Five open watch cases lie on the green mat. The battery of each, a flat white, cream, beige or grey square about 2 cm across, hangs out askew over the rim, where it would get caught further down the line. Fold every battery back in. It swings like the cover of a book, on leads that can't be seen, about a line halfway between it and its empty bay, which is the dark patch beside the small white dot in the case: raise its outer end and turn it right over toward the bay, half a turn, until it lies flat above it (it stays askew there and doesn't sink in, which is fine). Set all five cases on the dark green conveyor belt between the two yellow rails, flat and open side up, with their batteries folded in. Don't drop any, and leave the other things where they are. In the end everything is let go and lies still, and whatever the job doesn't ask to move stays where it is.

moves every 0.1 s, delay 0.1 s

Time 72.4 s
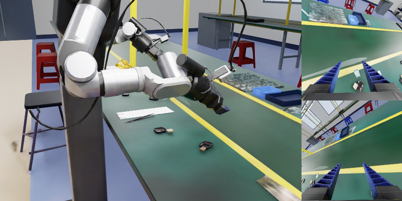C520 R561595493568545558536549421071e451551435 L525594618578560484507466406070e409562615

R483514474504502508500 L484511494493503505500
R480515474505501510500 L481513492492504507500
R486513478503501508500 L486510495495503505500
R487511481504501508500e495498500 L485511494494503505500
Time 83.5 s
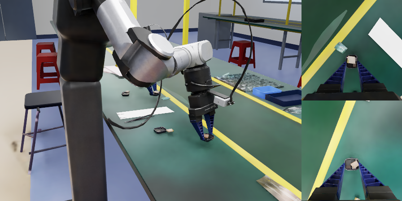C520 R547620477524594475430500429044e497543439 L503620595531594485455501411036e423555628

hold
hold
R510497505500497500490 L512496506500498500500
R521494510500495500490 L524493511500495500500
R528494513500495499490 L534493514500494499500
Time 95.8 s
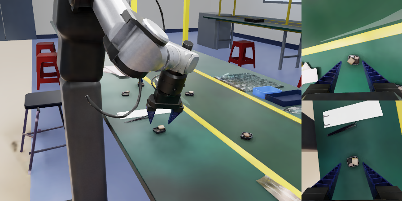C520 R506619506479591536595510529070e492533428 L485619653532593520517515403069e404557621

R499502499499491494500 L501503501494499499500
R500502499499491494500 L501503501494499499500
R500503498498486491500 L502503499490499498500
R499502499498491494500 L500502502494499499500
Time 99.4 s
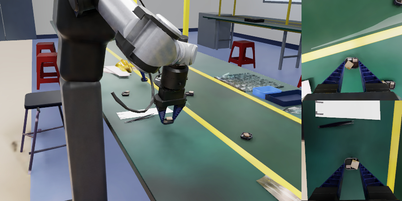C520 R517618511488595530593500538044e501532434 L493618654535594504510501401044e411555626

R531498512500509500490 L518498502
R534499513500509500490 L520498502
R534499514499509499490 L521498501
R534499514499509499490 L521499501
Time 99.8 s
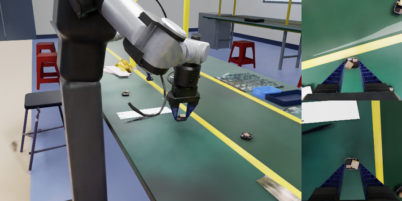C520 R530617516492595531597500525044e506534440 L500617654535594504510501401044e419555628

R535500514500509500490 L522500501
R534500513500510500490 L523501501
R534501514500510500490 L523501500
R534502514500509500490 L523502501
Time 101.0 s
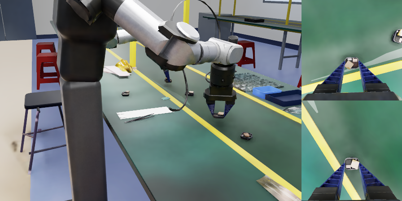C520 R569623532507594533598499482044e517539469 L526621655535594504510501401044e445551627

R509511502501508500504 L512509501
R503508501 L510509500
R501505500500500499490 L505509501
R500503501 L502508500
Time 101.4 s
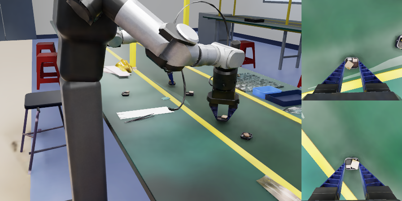C520 R572626533509594533597499475044e517540473 L530625655535594504510501401044e449549626

R498502501500500500521 L500506500
R498502500500500501521 L500504500
R499499500500500500514 L501501500500500500520
R499496500 L500500500500500500520
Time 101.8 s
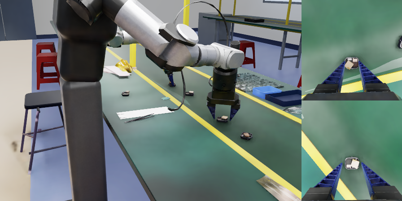C520 R572626533509594533597499475063e517540472 L530627656535594504511501401050e450549625

R500484499500500500507 L500497500500500500513
R500477497500500500507 L500495500
R501482500 L500496501
R497473500 L500486501500500500507
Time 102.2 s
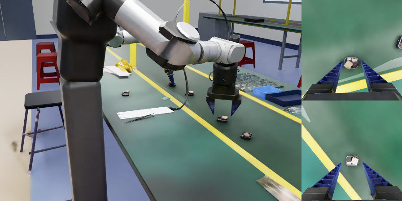C520 R572619533510594534597499475070e518538469 L530625655535594504510501401063e450549626

R492459497 L499475501500500500507
R497471498 L501481502
R499491501 L501495501
hold
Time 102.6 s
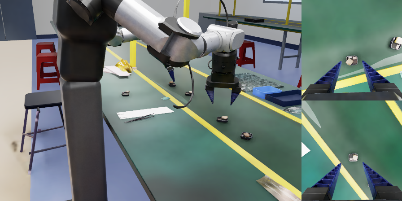C520 R570609532510594534597499475070e519536465 L530619656535594504510501401069e449549627

hold
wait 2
L489495493496501501500
L479491487492503502500
L472489487492502502500
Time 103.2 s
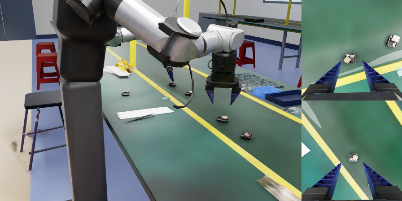C520 R570609532510594534597499475070e519536465 L526618652533594498508495400069e446550628

L470489485493502501500
L469490484494502501500
L480494492497501501500
L480494490497501500500
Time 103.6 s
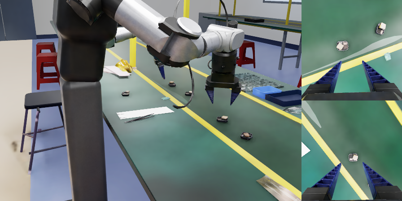C520 R570609532510594534597499475070e519536465 L515614646532594489506486401069e436552629

L474493485495501500500
L468494484494502501500
L480496491496501501500e479497507
L479497491496501501500e478495508
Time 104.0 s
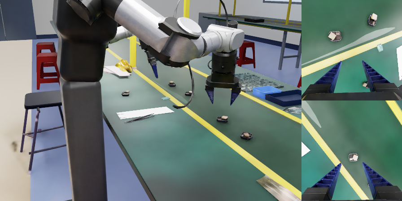C520 R570609532510594534597499475070e519536465 L506612640531593481505478402069e428554629

L472498486495502501500
L468499484494502502500
L469499484493502501500
L469500483492503501500e470493504
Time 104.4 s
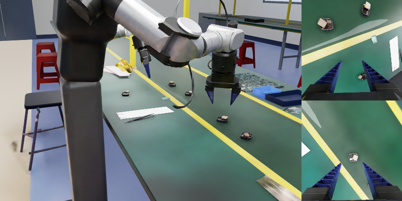C520 R570609532510594534597499475070e519536465 L494611633529591471502470405069e419553630

L477501489494502501500e476490508
L477503491494502502500
L475503486492502501500
L474504487491502502500
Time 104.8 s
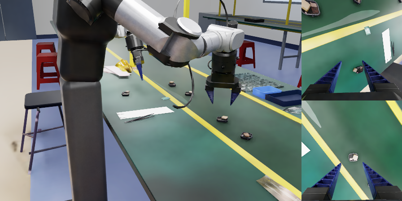C520 R570609532510594534597499475070e519536465 L484611628526588461499459409069e411550631

L477504487490503501500e486491505
L481504490490502501500e489489508
L481505493491502502500
L489503496494502501500
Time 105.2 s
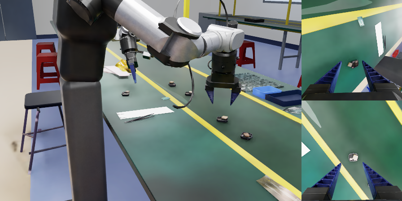C520 R570609532510594534597499475070e519536465 L477612623524581447495447416069e406548632

L490503497494502502500
L491502495492502501500e501493507
L493502497494501501500e500491508
L493502499495501501500
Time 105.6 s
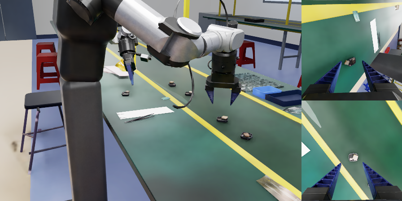C520 R570609532510594534597499475070e519536465 L473613621521577439494439421069e407547633

L494501497493502501500
L495502497494501501500
L496502497493502501500
L495501496490503500500e512494508
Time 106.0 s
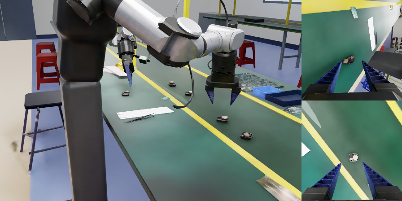C520 R570609532510594534597499475070e519536465 L471614620519571432493432427069e410546635

L496500497489502500500e516493510
L494502501491502502500
L498501500495501502500
hold
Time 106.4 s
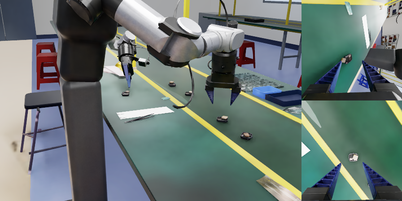C520 R570609532510594534597499475070e519536465 L470614619516562423491423437069e415545637

hold
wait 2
L498505500
L496511500
L496512499
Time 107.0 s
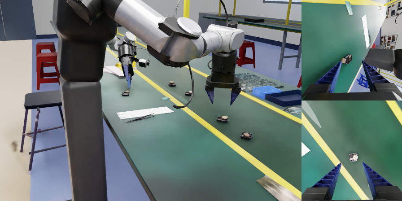C520 R570609532510594534597499475070e519536465 L469616619516561422491423437069e416546637

L498509499
L499506498e499495504
L498505496e497494505
L494503493
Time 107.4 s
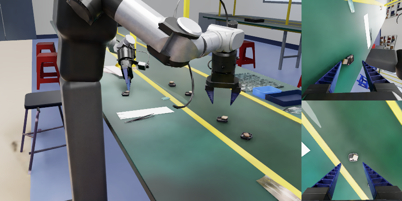C520 R570609532510594534597499475070e519536465 L469618617516561423492423437069e415546637

L493501488
L496498493
L498495498
L500493500
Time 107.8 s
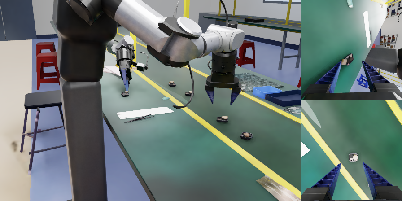C520 R570609532510594534597499475070e519536465 L467618614516561422491423437069e412545637

L499493499
L498493498e493491506
L498493497e492490506
L496496497
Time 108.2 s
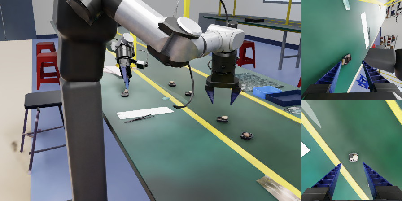C520 R570609532510594534597499475070e519536465 L467615613516561423492423437069e410543638

L497498497
L497498497
L498498497
L498498496
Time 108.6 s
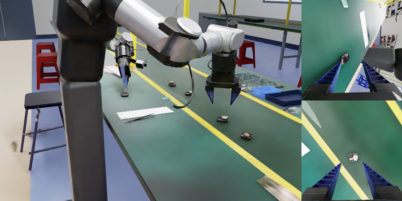C520 R570609532510594534597499475070e519536465 L466614611516561422491423437069e408542638

L498498496
L497499495
L497500495
L497501495
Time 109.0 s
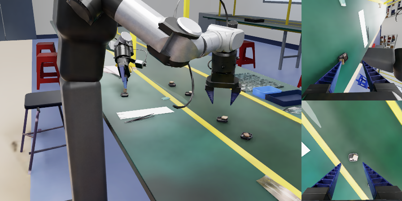C520 R570609532510594534597499475070e519536465 L465614609516561422491423437069e406542638

L497501495
L496501493502500499500
L496502492504500499500
L494503489510500499500
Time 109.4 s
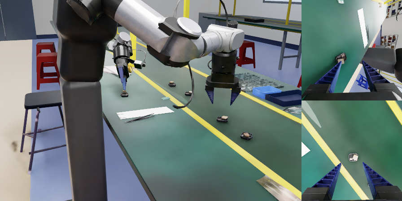C520 R570609532510594534597499475070e519536465 L464614606517563424491424435069e401540637

L494503486515500498500
L496501490516500497500
L498500498517498497500
L500500503517497498500
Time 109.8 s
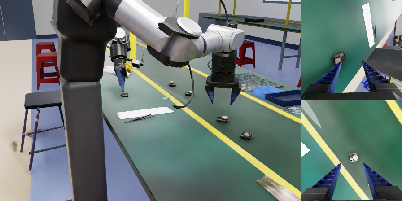C520 R570609532510594534597499475070e519536465 L463616604521578442492442419069e393536636

L500500503516497498500
L502501505516497497500
L502502505516497497500
L502502505516497497500
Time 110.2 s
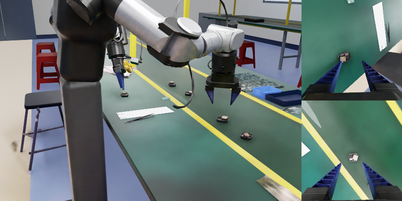C520 R570609532510594534597499475070e519536465 L464617607526589464496463407069e387532635

L502502503516497497500
L501501499509499498500
L500502499508499498500
L501505505513497497500
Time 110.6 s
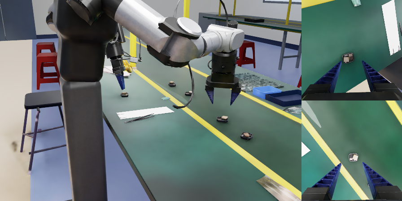C520 R570609532510594534597499475070e519536465 L464618609530594482499482402069e384533632

L500503499508498498500
L500503498509498498500
L500506503515496497500
L499503495508498498500
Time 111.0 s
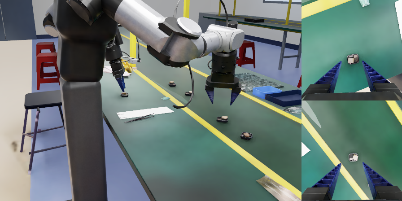C520 R570609532510594534597499475070e519536465 L465621611534594501503500400069e382537627

L499500495
hold
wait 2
L500505501500492500500
L501510500500485500500
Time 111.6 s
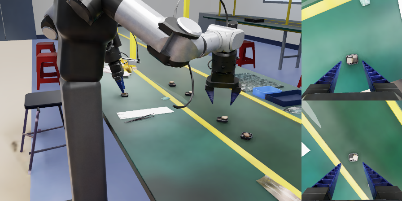C520 R570609532510594534597499475070e519536465 L465621610535594504508501400069e381541622

L500512498500490500495
L500512499500497500495
L500509500
L500506500
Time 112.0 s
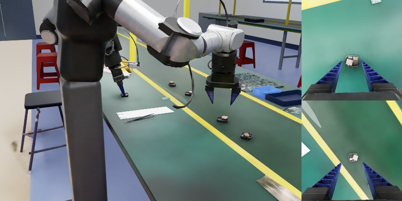C520 R570609532510594534597499475070e519536465 L465626610534594507517501401065e381545618

L501503500500500500471
L501501500500500500471
L501500500500500500483
L500500500500500500493
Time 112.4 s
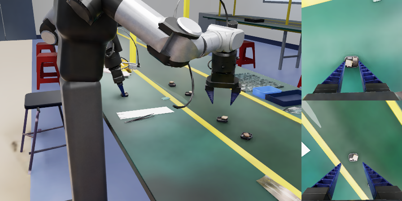C520 R570609532510594534597499475070e519536465 L465626610534594507517501401044e381545617

L501495499500500500492
L500491499500500500492
L501484500
L500480501
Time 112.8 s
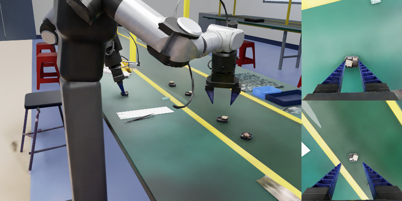C520 R570609532510594534597499475070e519536465 L465623609534594507517501401044e381545618

L501487501
L501496501
hold
hold
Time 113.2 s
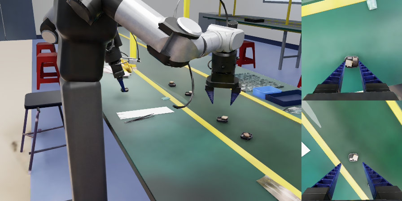C520 R570609532510594534597499475070e519536465 L465620609534594507517501401044e383545620

L511498505
L523496509
L534494513
L535496514
L532496513
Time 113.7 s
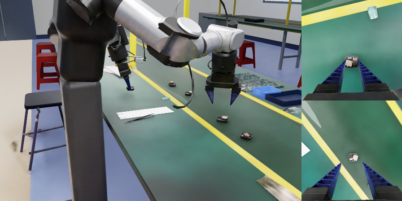C520 R570609532510594534597499475070e519536465 L476618614533594506517501401044e391549623

L531497513
L534498513
L534498513
L534499513
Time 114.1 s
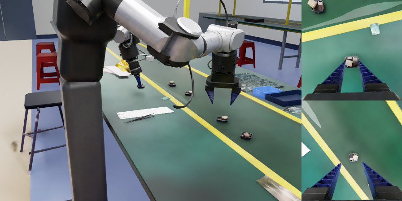C520 R570609532510594534597499475070e519536465 L489617619534594507517501401044e404553626

L534500513
L533500512
L533500512
L534501512
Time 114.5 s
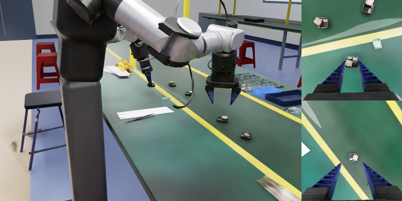C520 R570609532510594534597499475070e519536465 L502617624534594507517501401044e417554628

L533501512
L533502512
L534503513
L533503512
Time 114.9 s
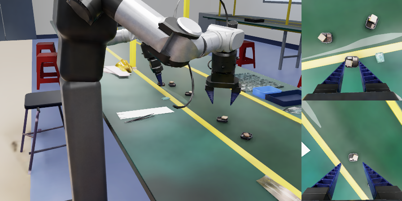C520 R570609532510594534597499475070e519536465 L516618629534594507517501401044e430553628

L533504512
L534505512
L532504511
L531507511
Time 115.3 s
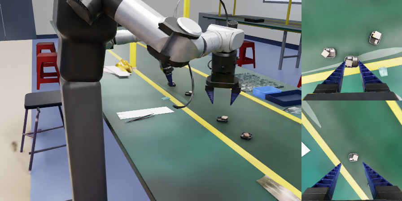C520 R570609532510594534597499475070e519536465 L529620634534594507517501401044e443551627

L531510511
L524512509
L517512506
L507511503
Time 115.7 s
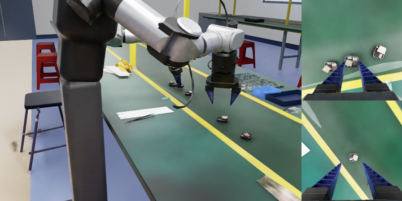C520 R570609532510594534597499475070e519536465 L539624638534594507517501401044e453548624

L502508500
L500506499
L501504499
L501501500500501499520
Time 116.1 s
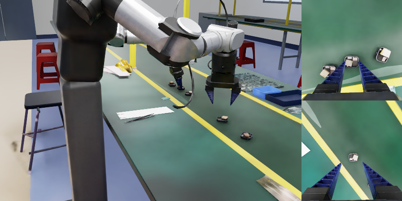C520 R570609532510594534597499475070e519536465 L540627638534594507517501401044e455548623

L501500500500501499520
L500497500500500500513
L500494500
L501483500500500500507
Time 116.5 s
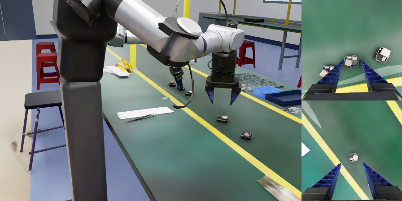C520 R570609532510594534597499475070e519536465 L540626638534594506517501401063e455548624

L501474501500500500507
L498461500
L495453497
L497470498e494500505
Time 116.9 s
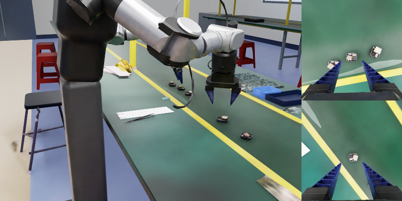C520 R570609532510594534597499475070e519536465 L538611638533594506517501401069e454546627

L500491499e498503498
L498502499
hold
hold
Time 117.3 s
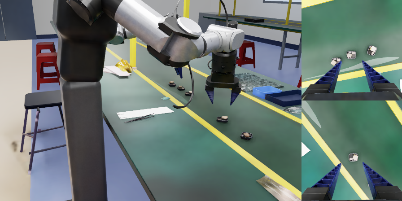C520 R570609532510594534597499475070e519536465 L538609637534594506517501401069e453546628

hold
hold
hold
hold
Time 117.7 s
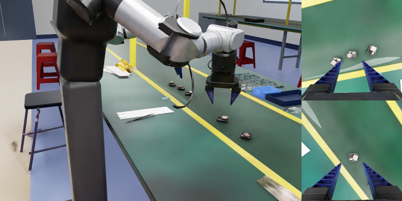C520 R570609532510594534597499475070e519536465 L538609638534594506517501401069e453546628

hold
hold
hold
hold
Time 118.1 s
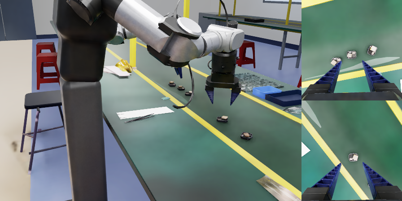C520 R570609532510594534597499475070e519536465 L538609638534594506517501401069e453546628

hold
hold
hold
hold
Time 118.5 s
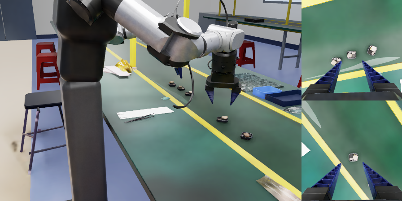C520 R570609532510594534597499475070e519536465 L538609637534594506517501401069e453546627

done
